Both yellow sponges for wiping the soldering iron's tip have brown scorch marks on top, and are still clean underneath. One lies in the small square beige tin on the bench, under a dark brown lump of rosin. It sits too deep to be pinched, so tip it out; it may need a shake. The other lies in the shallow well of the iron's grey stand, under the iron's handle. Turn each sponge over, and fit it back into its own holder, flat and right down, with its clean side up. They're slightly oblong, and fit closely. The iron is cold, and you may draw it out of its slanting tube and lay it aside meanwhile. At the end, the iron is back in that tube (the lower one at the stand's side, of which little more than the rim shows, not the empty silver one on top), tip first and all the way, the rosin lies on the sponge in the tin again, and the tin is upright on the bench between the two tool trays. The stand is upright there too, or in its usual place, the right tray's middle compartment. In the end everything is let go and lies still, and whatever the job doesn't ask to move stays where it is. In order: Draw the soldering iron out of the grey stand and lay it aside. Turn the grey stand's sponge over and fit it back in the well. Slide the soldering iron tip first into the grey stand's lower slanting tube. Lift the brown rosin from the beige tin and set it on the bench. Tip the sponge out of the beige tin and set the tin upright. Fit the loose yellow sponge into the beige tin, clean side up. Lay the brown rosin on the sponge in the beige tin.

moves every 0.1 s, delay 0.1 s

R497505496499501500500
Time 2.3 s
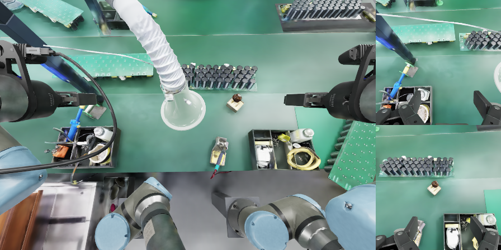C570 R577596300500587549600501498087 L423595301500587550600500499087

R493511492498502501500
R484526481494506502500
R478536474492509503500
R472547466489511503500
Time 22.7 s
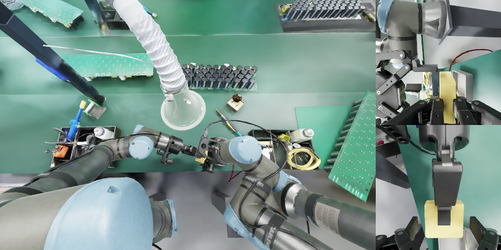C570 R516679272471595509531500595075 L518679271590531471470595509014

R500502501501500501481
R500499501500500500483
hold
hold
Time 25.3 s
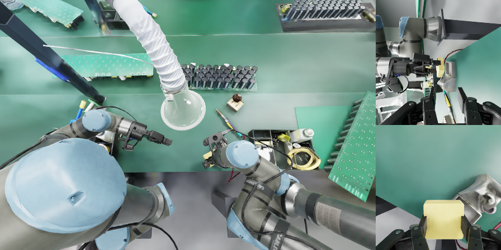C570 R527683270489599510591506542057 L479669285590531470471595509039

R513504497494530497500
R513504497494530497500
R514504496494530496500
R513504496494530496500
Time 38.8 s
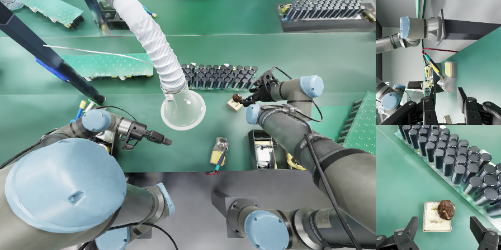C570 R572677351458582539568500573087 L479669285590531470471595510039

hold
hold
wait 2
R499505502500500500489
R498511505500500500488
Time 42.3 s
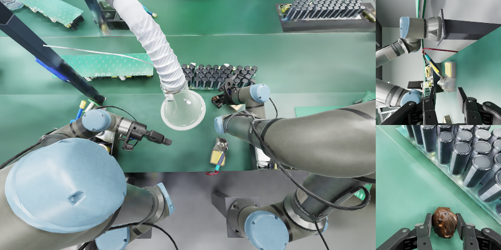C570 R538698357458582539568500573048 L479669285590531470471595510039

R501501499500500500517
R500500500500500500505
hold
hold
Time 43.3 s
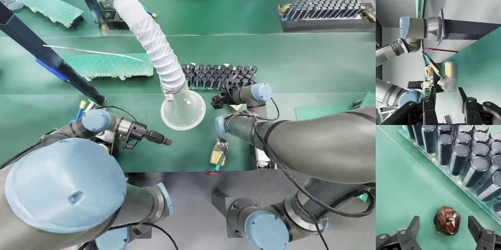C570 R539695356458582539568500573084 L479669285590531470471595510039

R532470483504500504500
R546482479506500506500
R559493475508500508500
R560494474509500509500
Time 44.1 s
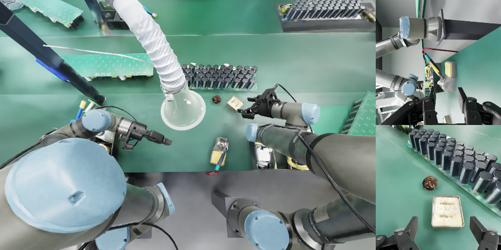C570 R575684340446566552569500573087 L479669285590531470471595510039

R512499494
R506500497
hold
hold
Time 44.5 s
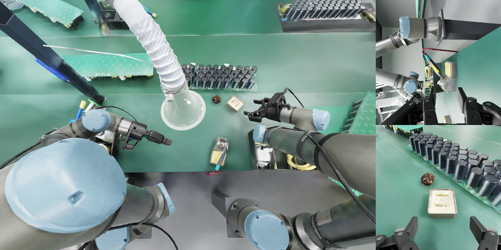C570 R578684338444564552568500573087 L479669285590531470471595510039

R497506502
R495512504
R491522509
R489526512
R486526513
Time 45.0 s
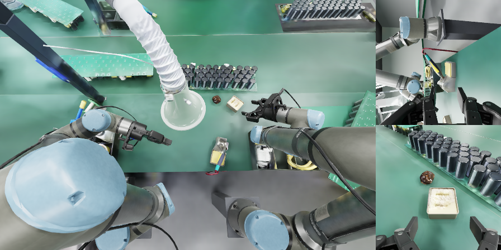C570 R576689340444564552568500573087 L479669285590531470471595510039

R486522513
R488517511
R490514510
R494508505500500500460
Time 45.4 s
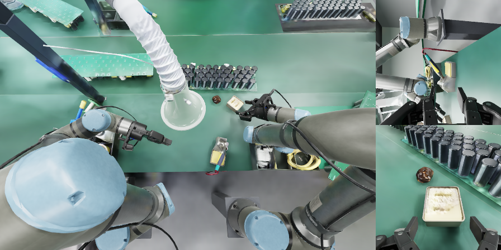C570 R571697344444564552568500573087 L479669285590531470471595510039

R497503502500500500460
R500500500500500500460
R500500500500500500460
R500500500500500500460
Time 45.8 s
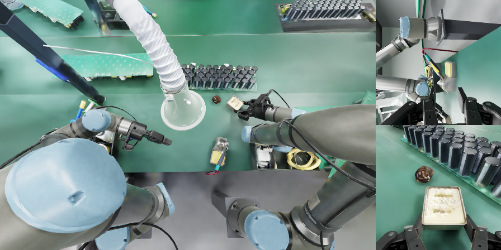C570 R570698345444564552568500573069 L479669285590531470471595510039

R500500500500500500460
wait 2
R500491500
R500482500
R495472495487507508490
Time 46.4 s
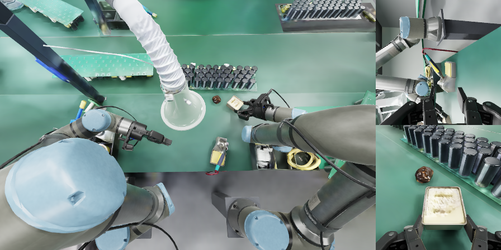C570 R570696345444564552568500573069 L479669285590531470471595510039

R490470490474513515490
R485469486462520521490
R484472486459521521490
R483476485456524520490
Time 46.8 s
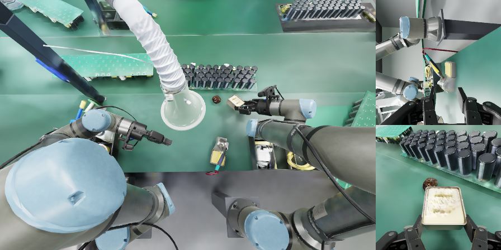C570 R567687342439569540576536554069 L479669285590531470471595510039

R483478484455524518490
R483484484454525514490
R483488484453525512490
R483493484452525509490
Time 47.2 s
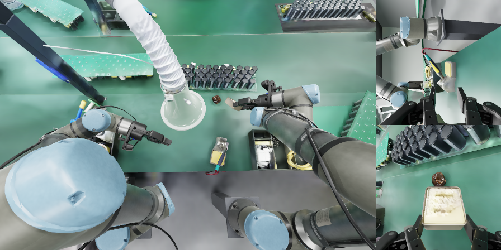C570 R560680335432572515571569490069 L479669285590531470471595510039

R483494484452525507490
R483496485452524504490
R483497485451524502490
R483498484451522500490
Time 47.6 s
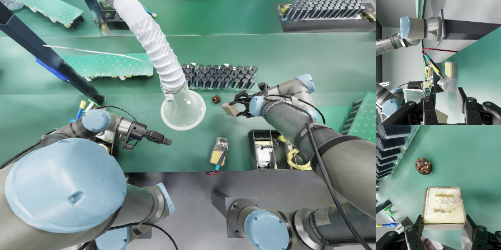C570 R554679330429570496557554438069 L479669285590531470471595510039

R484498484450521499490
R487498488456514509490
R490498492462509520490
R495498497473503533490
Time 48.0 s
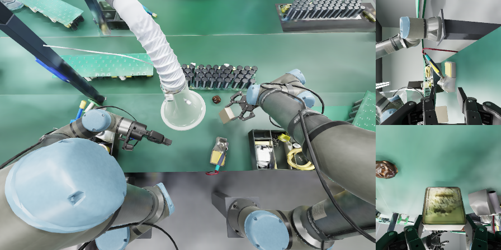C570 R549678324422556473538508408069 L479669285590531470471595510039

R497498498480501536490
R500499501490501527490
R500499501494501518490
R500499501496500513490
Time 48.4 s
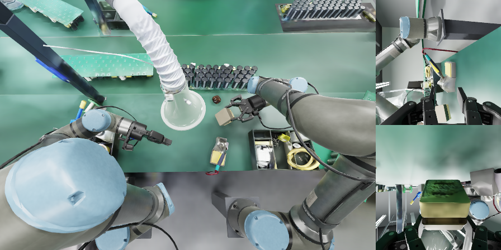C570 R548677323407516466535500406069 L479669285590531470471595510039

R500500501497500510490
R501500501499500504490
hold
hold
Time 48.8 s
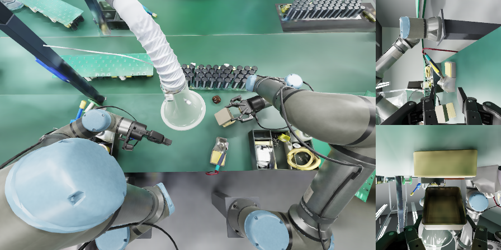C570 R548677324406505465535500406069 L479669285590531470471595510039

hold
hold
R501498501504500494490
R501496501508500487490
R504492503518498474490
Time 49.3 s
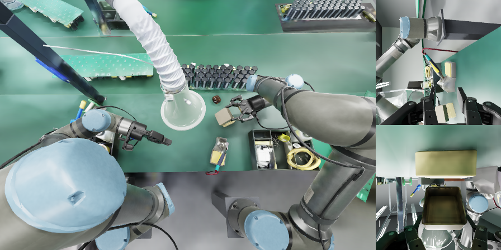C570 R548677324407513466535502406069 L479669285590531470471595510039

R506490505526497467490
R511492511538491472490
R515496515545485482490
R518501518548476494490
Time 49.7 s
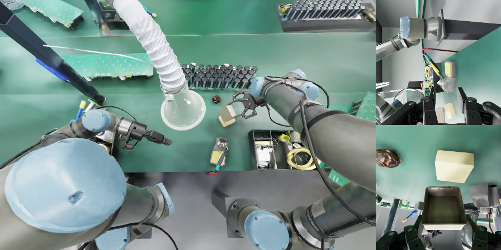C570 R552674327422556473548527417069 L479669285590531470471595510039

R519502519548474498490
R520504520547470502490
R521505521547469503490
R521507520545466504490
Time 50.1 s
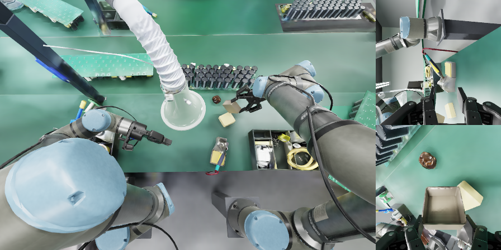C570 R559675334429569485570564467069 L479669285590531470471595510039

R521508521545465505490
R521510520544464505490
R520511520544465505490
R518513518544465505490
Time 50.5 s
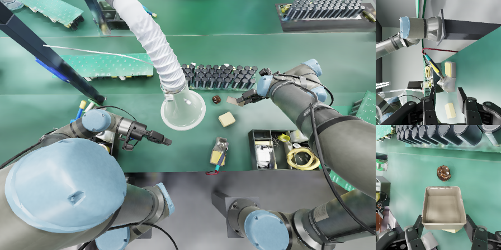C570 R566677341430571493567569529069 L479669285590531470471595510039

R517515517544465505490
R514519514544465505490
R512522513545466505490
R507526509541470505490
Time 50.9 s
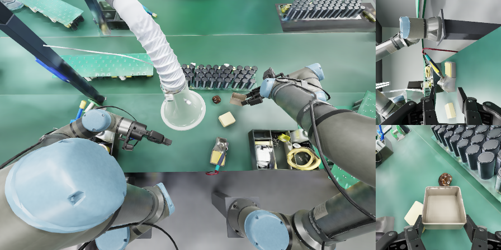C570 R572684347427568502532532589069 L479669285590531470471595510039

R504528505538473504490
R501528501523484502490
R501525500511492501490
R500521500
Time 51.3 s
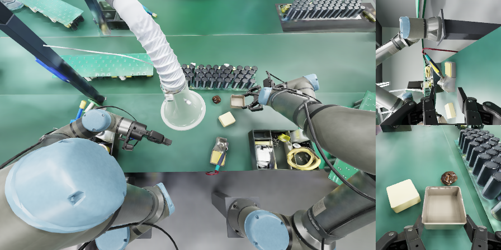C570 R573692348424564506509500600069 L479669285590531470471595510039

R500519500
R500511500500500500518
R500506500500500500518
R500501500500500500518
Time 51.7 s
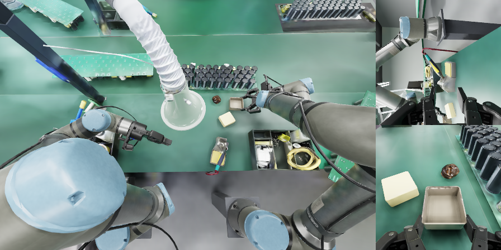C570 R573698348424564506508500600072 L479669285590531470471595510039

R500501500500500500512
hold
hold
R502494499500499499500
R504488499500499498500
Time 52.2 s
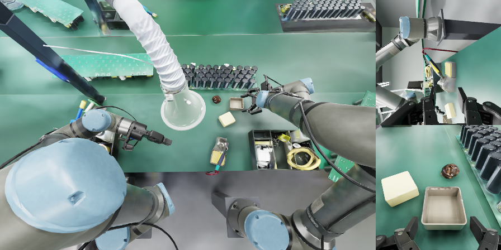C570 R573698348424564506508500600087 L479669285590531470471595510039

R507474498501496495500
R508465497503494492500
R495471486504487487500
R480484475504483483500
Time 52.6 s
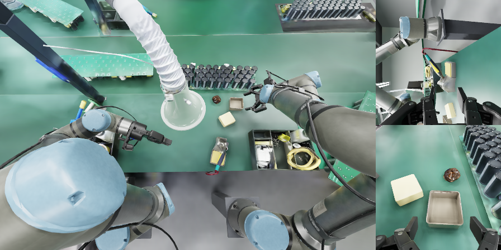C570 R576689347428570503502498600087 L479669285590531470471595510039

R466496465503478479500
R464499463504478478500
R462501463504477479500
R464501464504478480500
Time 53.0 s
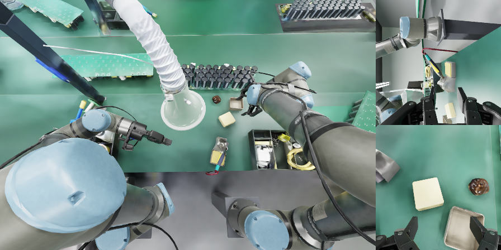C570 R564687335449586490475497597087 L479669285590531470471595510039

R472500474503483484500
R481500481502489489500
R491500492501495495500
R496499496
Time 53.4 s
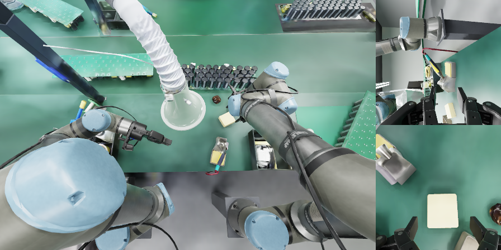C570 R555688326468594485457500590087 L479669285590531470471595510039

hold
hold
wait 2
R499505500500500500493
R497511500500500500493
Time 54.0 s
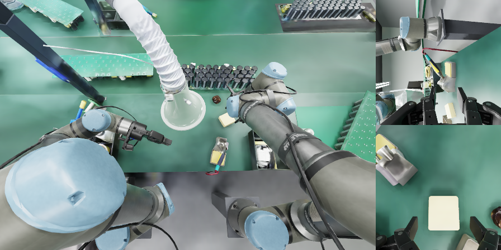C570 R555688326469594485455500590086 L479669285590531470471595510039

R495521498500500500493
R494525497
R494523496
R495518497
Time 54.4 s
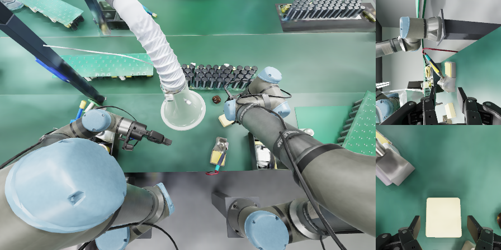C570 R553694325469594485455500589080 L479669285590531470471595510039

R497510497500500500478
R499505499500500500478
R500501499500500500480
R500501500500500500495
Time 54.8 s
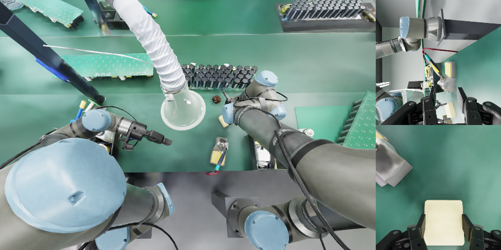C570 R552697325469594485455500589060 L479669285590531470471595510039

hold
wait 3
R500492500
R501483501
R504469505500502500500
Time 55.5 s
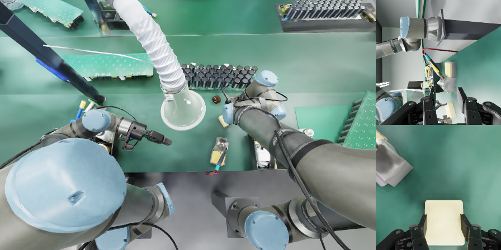C570 R552695325470594485455500589057 L479669285590531470471595510039

R507462509500504500500
R519469521500515500500
R528480531500525500500
R536491538500533500500
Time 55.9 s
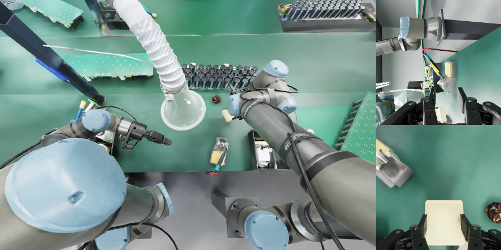C570 R558685331468594489470500595057 L479669285590531470471595510039

R536492540500534500500
R529495532500527500500
R522496524500520500500
R510499511500509500500
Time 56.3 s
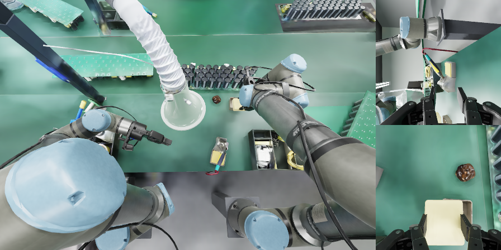C570 R568683342466594500502501600057 L479669285590531470471595510039

R505499505500504500500
hold
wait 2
R498501506503500497500
R495502511506500495500
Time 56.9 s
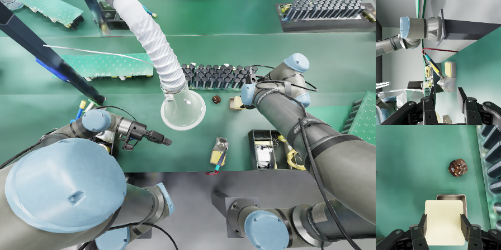C570 R570683344466594502508500600057 L479669285590531470471595510039

R492507516508500493500
R493510515508499492500
R495514510505499495500
R498516503502500498500
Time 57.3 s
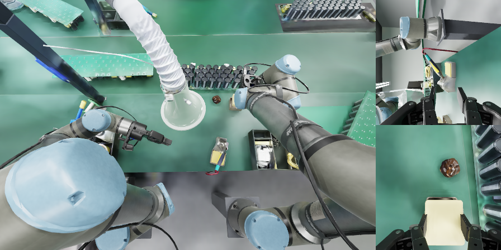C570 R568685349475596511507491599057 L479669285590531470471595510039

R497512498
R496507495
R495504496499500501500
R497504497497500503500
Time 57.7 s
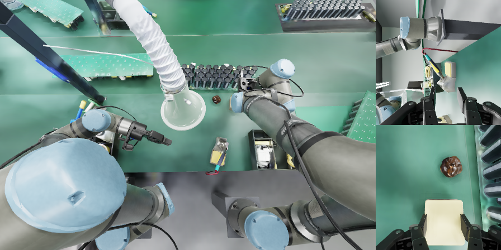C570 R567689349475596512507490599057 L479669285590531470471595510039

R499505500495500505500
R502507501494500507500
R502507502494500507500
R502507501495501507500
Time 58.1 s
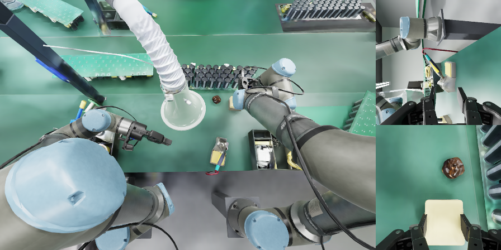C570 R566691348469595506508496600057 L479669285590531470471595510039

R501504500497501504518
R501502500499500501518
R500500500500500500517
hold
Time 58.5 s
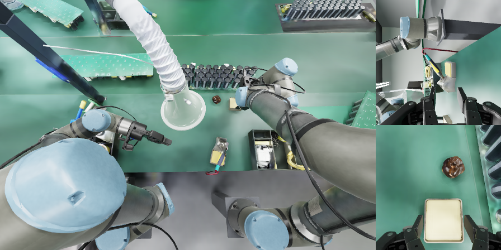C570 R567693349465594503508500600075 L479669285590531470471595510039

hold
hold
hold
R492492503501506501500
R484484506502513503500
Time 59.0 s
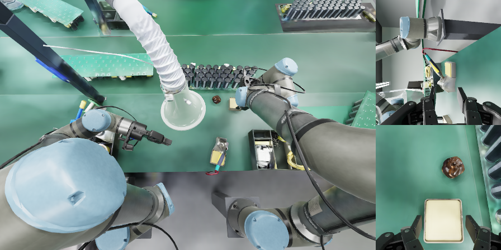C570 R567693349465593503509500600075 L479669285590531470471595510039

R469483509504525508500
R461488510505532511500
R454494509506536514500
R455496509506535514500
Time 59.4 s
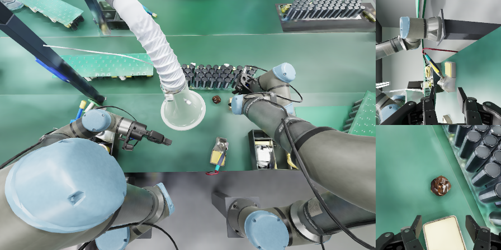C570 R554687353459588523545497589075 L479669285590531470471595510039

R465499506504527511500
R476500505502519507500
R489500502501508503500
R495500501501503501500
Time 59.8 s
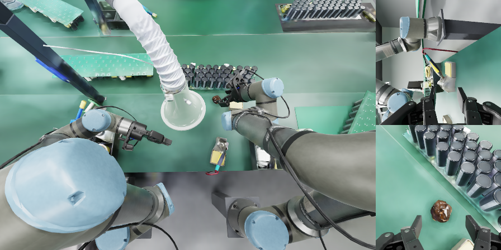C570 R544687355458582539568500573075 L479669285590531470471595510039

hold
hold
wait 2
R498507502
R496514504
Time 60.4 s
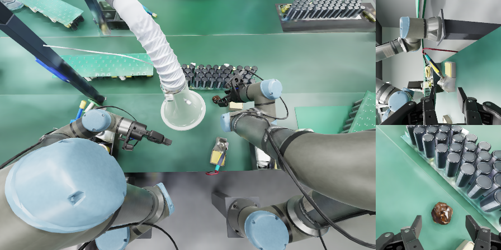C570 R544687355458582539568500574075 L479669285590531470471595510039

R493524507
R490527509
R490525509
R492519507
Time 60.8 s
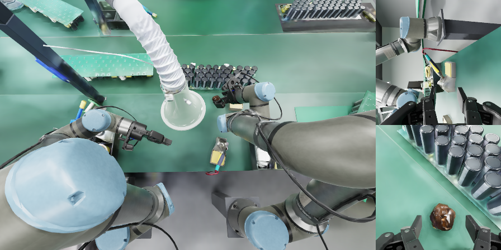C570 R541697357458582539568500574075 L479669285590531470471595510039

R496509504500501500460
R498503502500501500460
R500499501500500500460
R500499501500500500460
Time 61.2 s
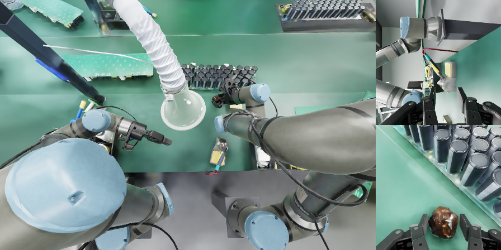C570 R540699358458582539568500573050 L479669285590531470471595510039

R500499501500500501460
R500499500500500501460
R500499500500500500460
hold
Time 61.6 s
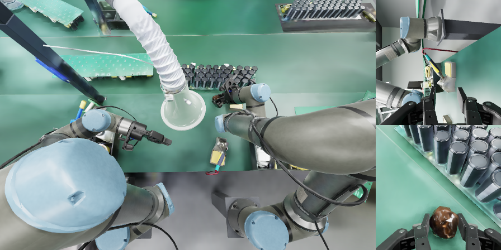C570 R539699358458582539568500573050 L479669285590531470471595510039

hold
R501492500
R502484499
R509471498
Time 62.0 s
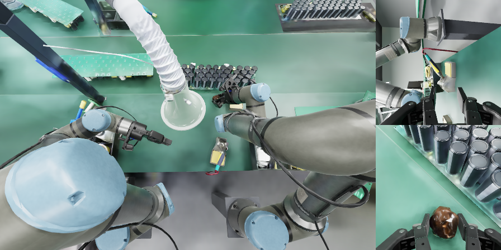C570 R540697358458582539568500573050 L479669285590531470471595510039

R514464496
R530471491
R541483487
R552495483
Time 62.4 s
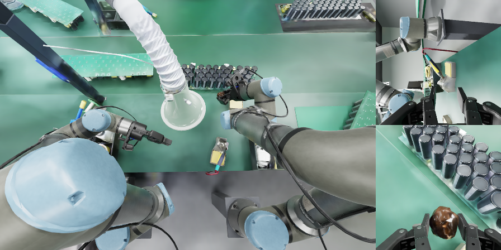C570 R547687356458582539568500573050 L479669285590531470471595510039

R554497483
R543499486
R531499490
R513500495
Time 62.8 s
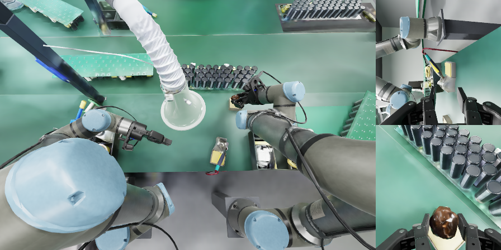C570 R565686350458582539568500573050 L479669285590531470471595510039

R507500498
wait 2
R500507499
R500514499
R501518499
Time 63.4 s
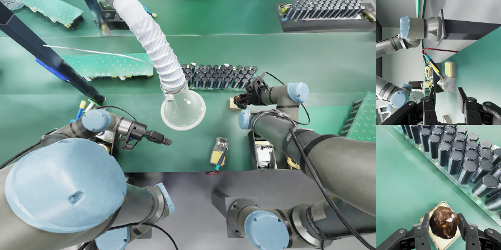C570 R566687350458582539568500573050 L479669285590531470471595510039

R501516499
R500510499500500500522
R500505499500500500522
R500501499500500500522
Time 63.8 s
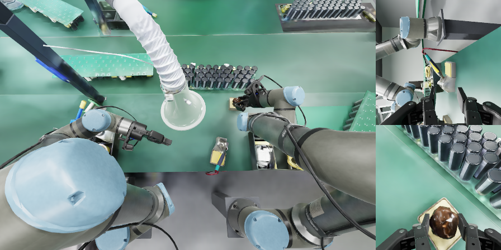C570 R566691350458582539568500573057 L479669285590531470471595510039

R500501499500500500516
hold
hold
hold
